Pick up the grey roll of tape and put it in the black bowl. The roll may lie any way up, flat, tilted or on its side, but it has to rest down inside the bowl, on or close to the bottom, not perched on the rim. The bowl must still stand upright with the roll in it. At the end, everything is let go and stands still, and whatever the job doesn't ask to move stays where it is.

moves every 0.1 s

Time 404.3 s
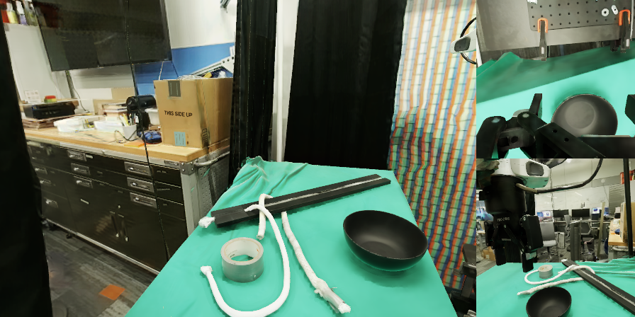C519 R615537357511599500438507422081e704464286

R486505500500500500462
R472510501500500501462
R458514501500500501465
R462512499499501500474
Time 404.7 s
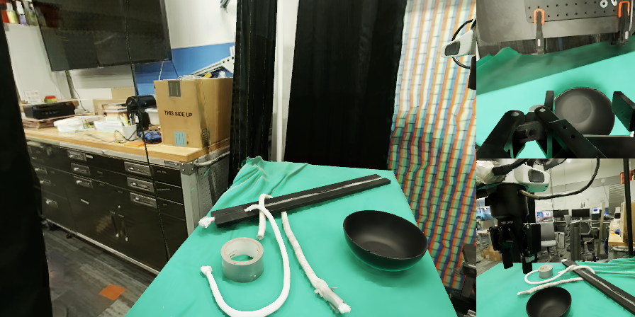C519 R609540357510599501439507421054e701461289

R458512499499501500484
R454511500499501501493
R449511500
R458509499
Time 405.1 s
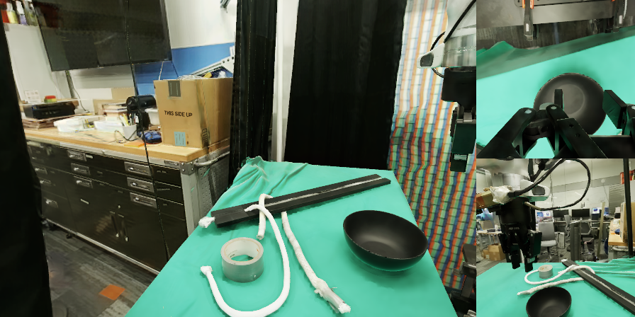C519 R598544358509600501439506421042e693455295

R456510499
R453510500
R448511500499502501500
R457509499
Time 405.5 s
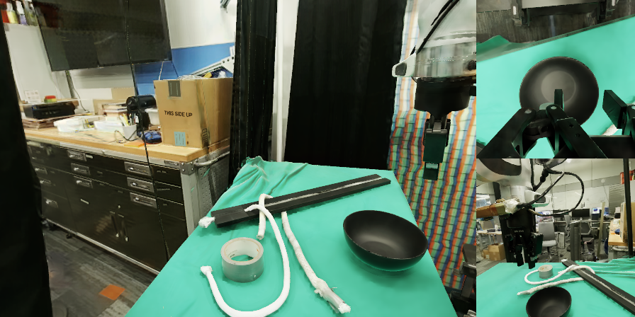C519 R587547358509600501439506421042e683450301

R456511499498501501500
R453511499
R448512499499501502500
R457510499
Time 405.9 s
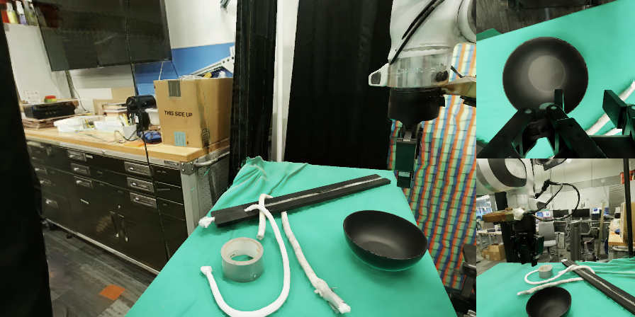C519 R575551359508600501440506421042e673447307

R455511498
R453512499
R448513499499502502500
R457511499
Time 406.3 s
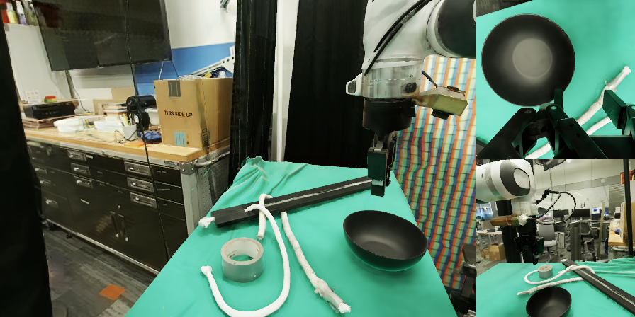C519 R564555358507600501439505421042e663446313

R456512500
R454512501
R449513502500501501500
R457511502
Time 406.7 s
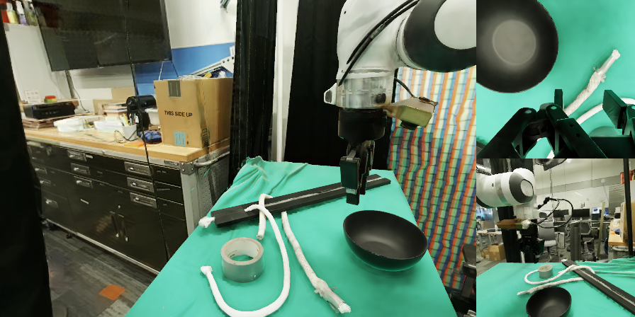C519 R552559358505600499439503421042e653447318

R456512503
R454513504501501501500
R449513505
R458511505
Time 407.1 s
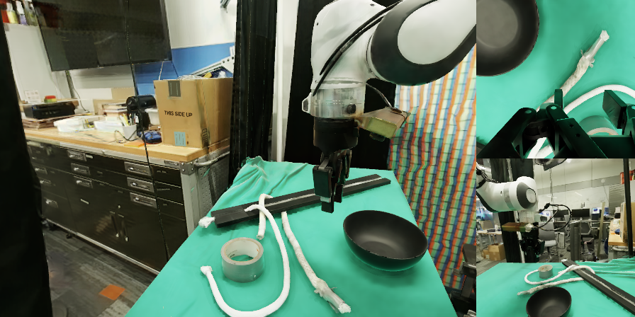C519 R541562358504600498439501421042e644449324

R457512505
R454513505
R449514505502500501500
R457512504
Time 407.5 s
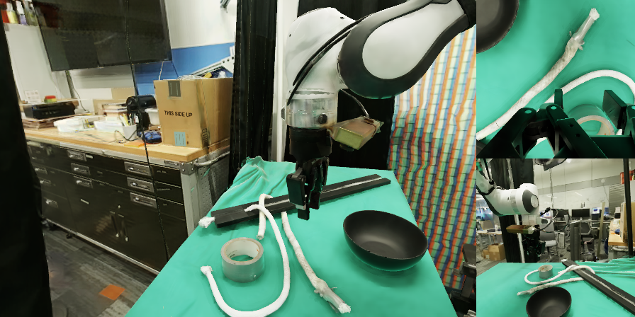C519 R530566358504600498439501421042e634452329

R456513504
R454513505
R449514505502501501500
R457512505
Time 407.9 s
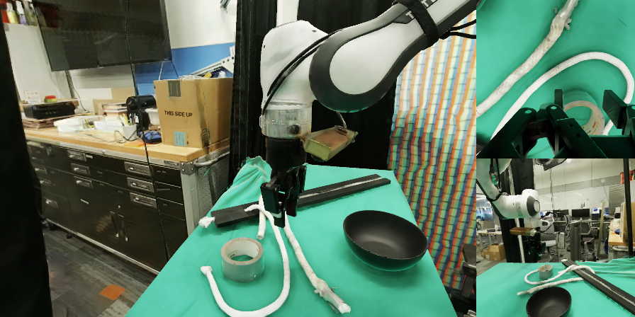C519 R518570359502600498439500421042e625457333

R456513505
R454513506502501501500
R452513506
R459511505
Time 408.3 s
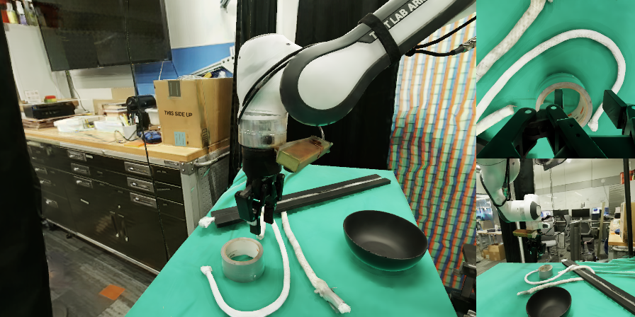C519 R506574359500600498439499421042e616463337

R463511505
R468509506
R472507506
R476506506
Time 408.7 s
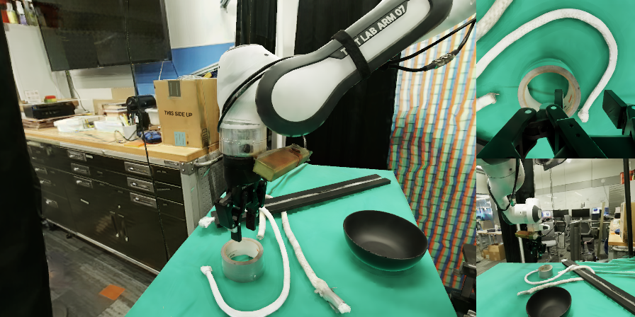C519 R498577359500600498439498421042e610470338

R480505506503501499500
R483503506503501499500
R486502506503501499500
R488502506503501498500
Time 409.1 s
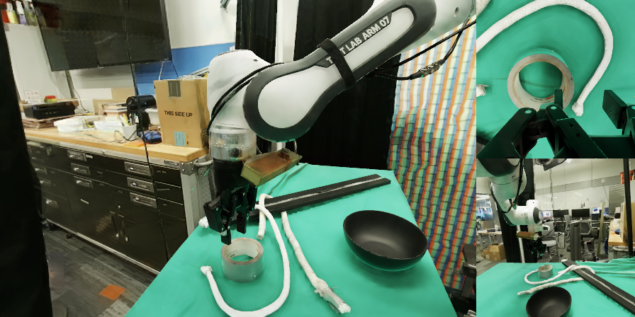C519 R493579359499600498439497421042e606473339

R489502506503501498500
R489502506503501498500
R491501505503501498500
R494500505503501498500
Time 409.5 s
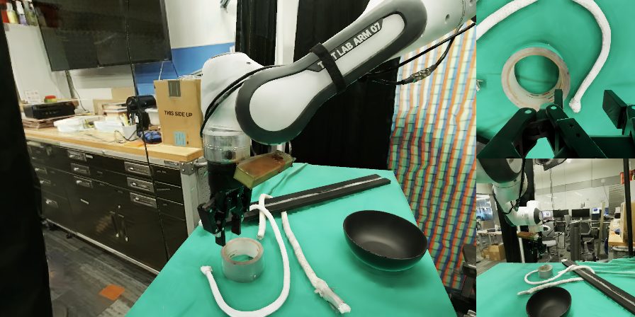C519 R490580359499600498439497421042e604476340

R497499505503501498500
R499499505503501498500
R500498505503501498500
R500498505503501498500
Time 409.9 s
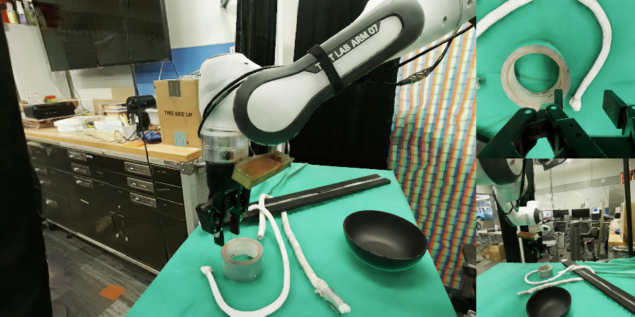C519 R490580360499600499439499421042e604476339

R500499504
R500500502
hold
hold
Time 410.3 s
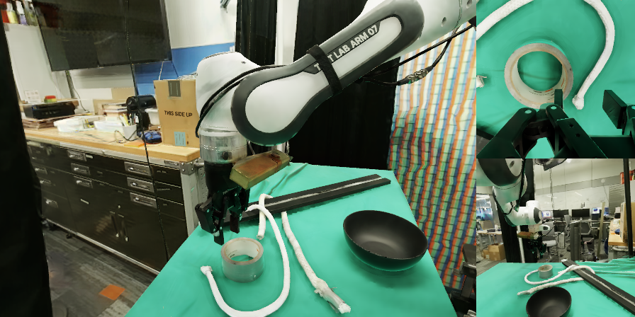C519 R490579360500600501438501422042e603477339

hold
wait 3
R502514502
R504528503
R504536504
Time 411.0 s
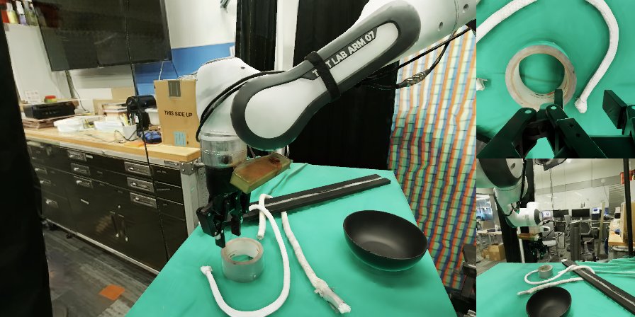C519 R490583361502600500438501422042e602478339

R502539503
R501535501
R500528500
R500522500
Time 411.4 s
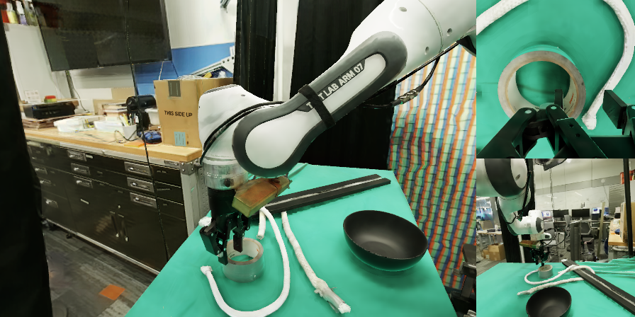C519 R491593362502600500438501422042e600482341

R500517500
R500513500
R500511499
R500511499
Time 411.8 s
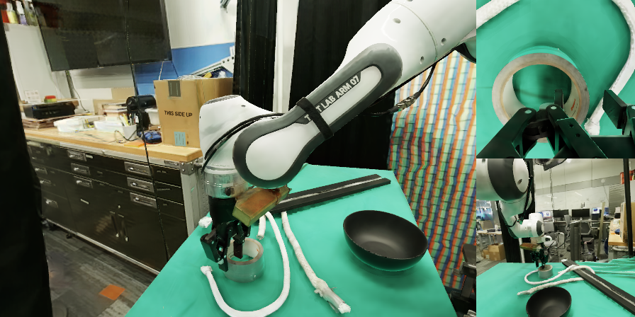C519 R491597362502600500438501422042e598484341

R500511499
R501511499
R501509500
R501506500
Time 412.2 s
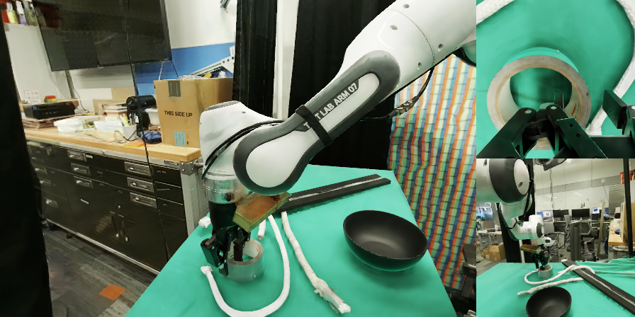C519 R491600362502600500438501422042e598485341

R501503500
R500502500500500502460
R500501499500500502460
R501501499500500502461
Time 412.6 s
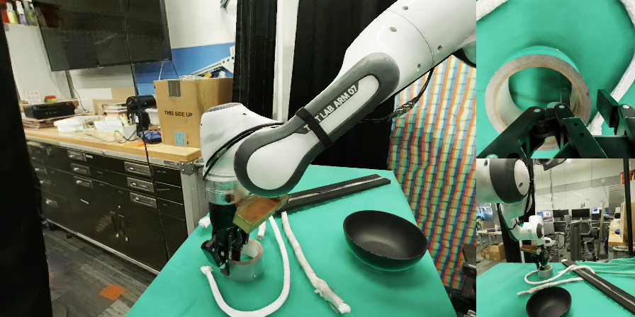C519 R490601362501600500438501422025e598485341

R502500499500500501470
R503499500500500501479
R503498499500500500487
R504499499499500500487
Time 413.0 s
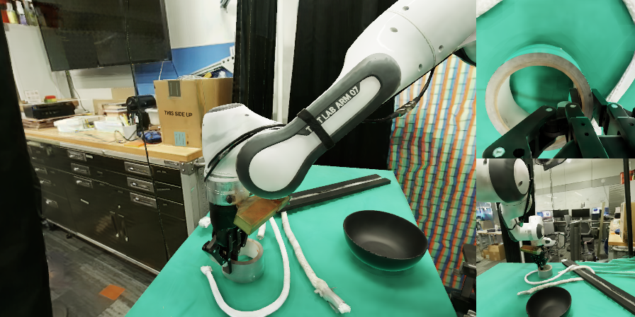C519 R490601362500600501438500421013e598485341

R504500499499500500487
R503500499
R503500499
R502501499
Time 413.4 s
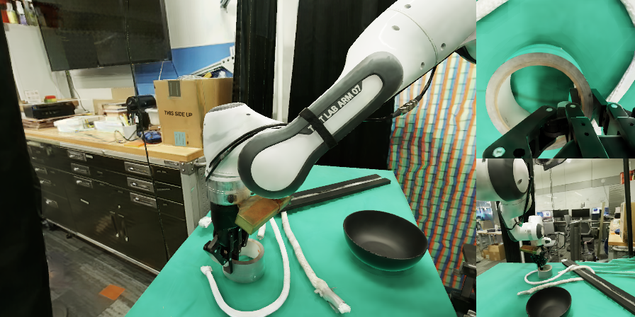C519 R491600362500600501438500421013e598484341

hold
hold
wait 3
R507488500
R513475500
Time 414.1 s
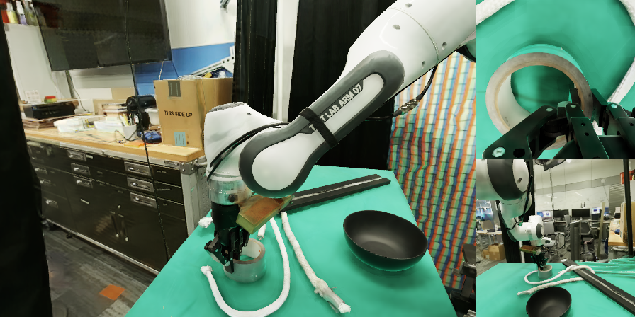C519 R492600362500600501438501422013e599482341

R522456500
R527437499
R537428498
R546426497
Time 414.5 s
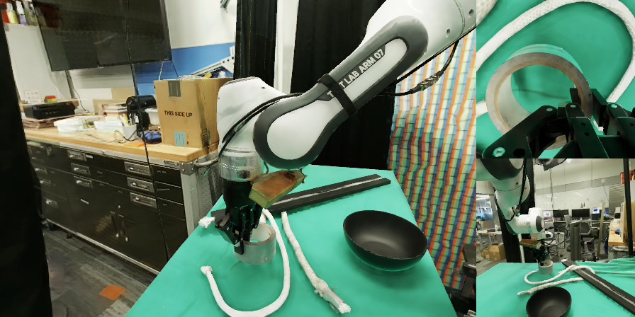C519 R498587364499600500437500423012e607473340

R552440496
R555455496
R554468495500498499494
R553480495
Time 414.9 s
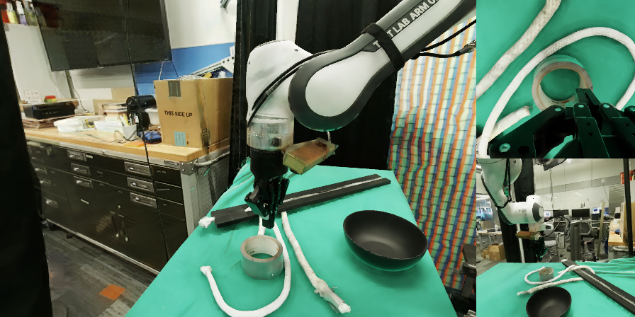C519 R514575364501600500437501423000e620461336

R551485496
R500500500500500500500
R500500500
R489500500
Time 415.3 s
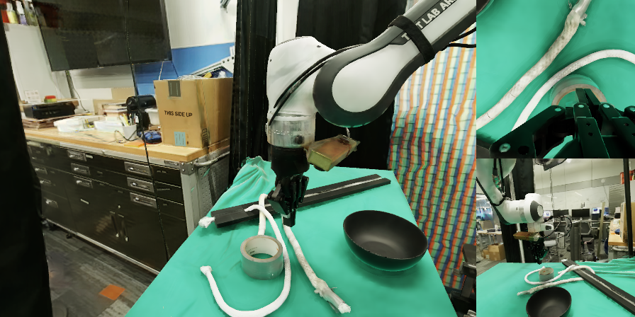C519 R523575364503600500436502423000e626457334

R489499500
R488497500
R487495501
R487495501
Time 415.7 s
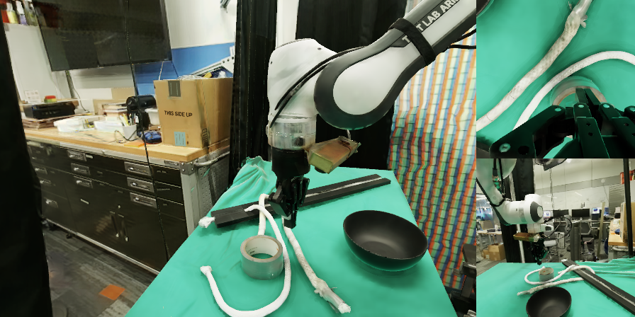C519 R523575364502600500436502423000e626457334

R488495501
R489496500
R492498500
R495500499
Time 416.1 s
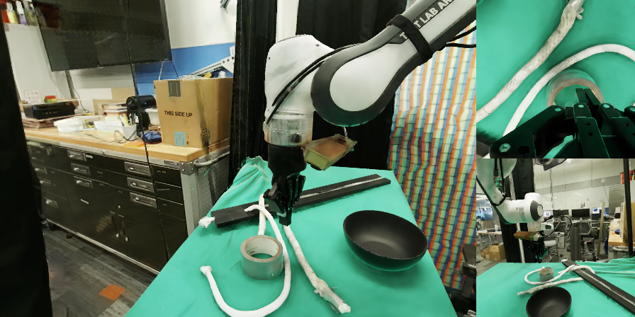C519 R520574364500600501436501423000e625457334

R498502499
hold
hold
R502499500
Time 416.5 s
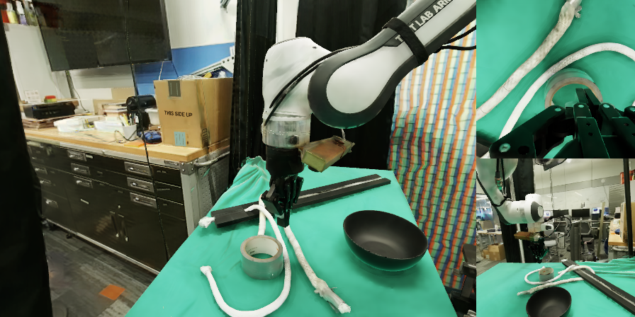C519 R519575364501600500437500423000e624458335

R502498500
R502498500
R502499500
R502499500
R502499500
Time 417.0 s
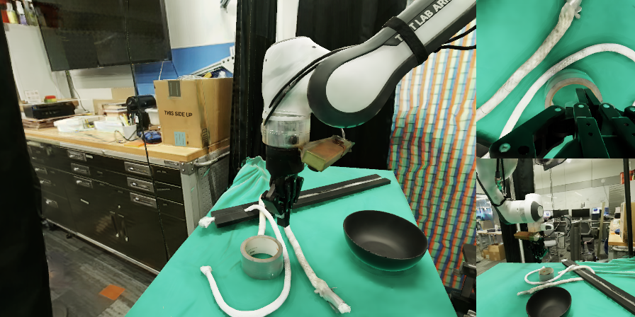C519 R520575364501600500436501423000e624458335

R502499500
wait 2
R486501501500500500540
R472504500500500500540
R462507500500500501540
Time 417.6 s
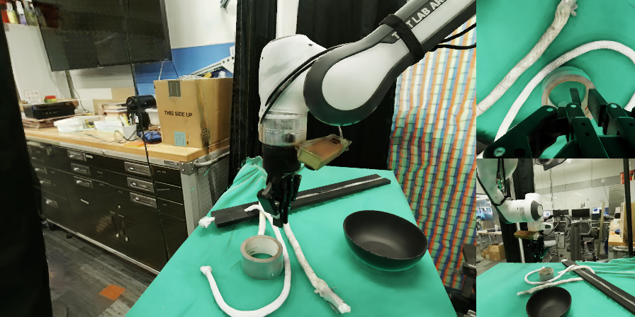C519 R516574363501600500436500423016e623459335

R466510501500500500531
R468512503501500500522
R471512505501500500513
R473510506
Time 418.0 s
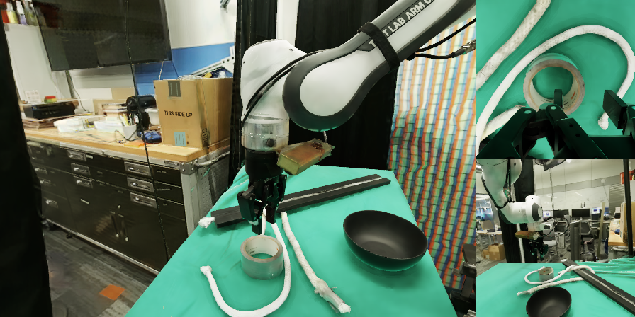C519 R508575362500600500436499423043e617463337

R476508506
R479508505
R482507505
R484507505
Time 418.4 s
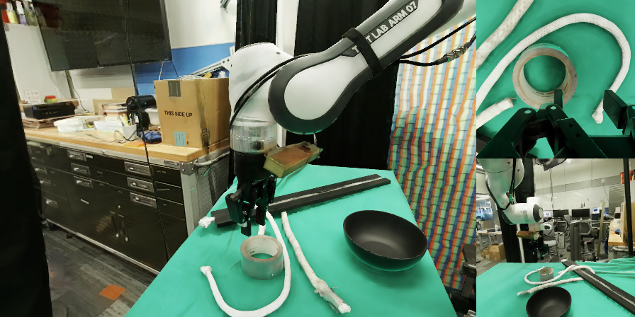C519 R503576362500600499436499423043e613466338

R485507505
R486507505
R487506505501499500500
R490506505
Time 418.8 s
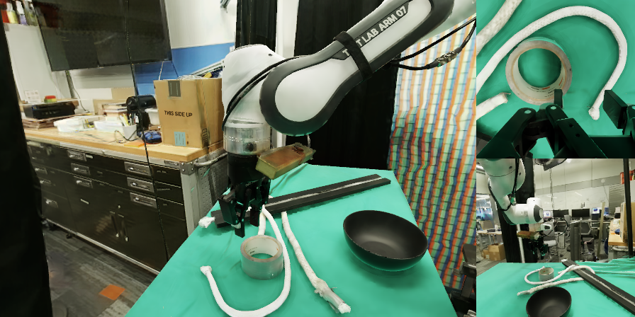C519 R500577362499600499436499423043e611468338

R493505505
R495505505
R497505505
R498504504
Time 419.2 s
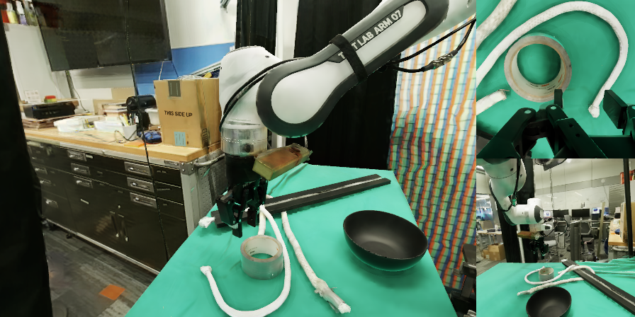C519 R499578363500600500436500423043e610469339

R498503502
R499502501
hold
hold
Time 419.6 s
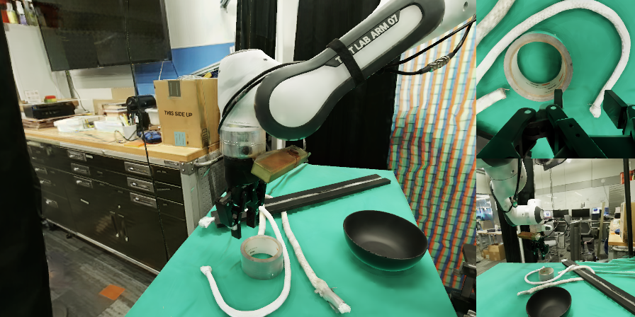C519 R498579364500600500437500423043e609470339

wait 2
R505514499
R509528499
R512537499
R509541499
R506537499
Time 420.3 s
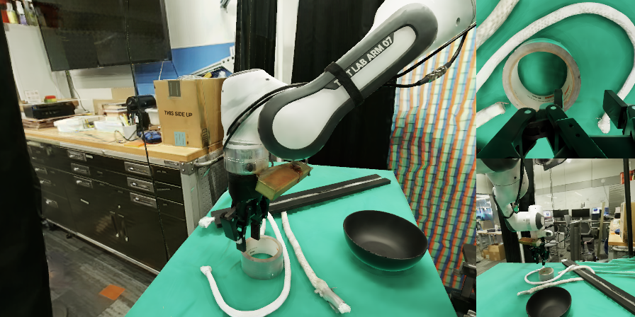C519 R501588364502600500437501423043e607472340

R503530499
R501519499
R500515499
R500512499
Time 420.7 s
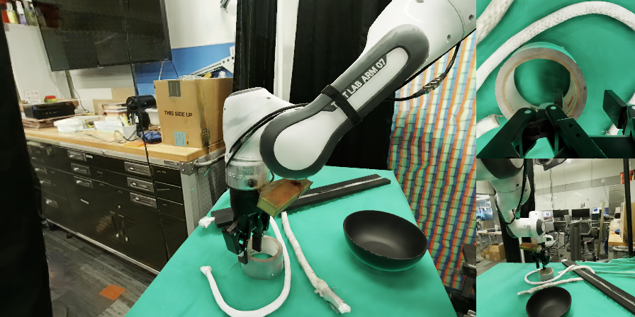C519 R501595364502600500437501422043e605475341

R500512499
R501512499
R501513499
R501512499
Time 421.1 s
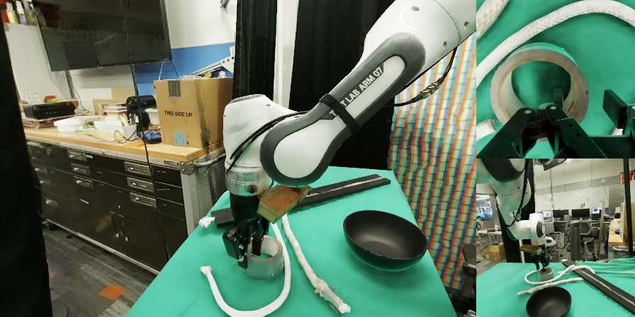C519 R501598364502600500437501422043e604476341

R501512499
R501510499
R501507499
R501504499
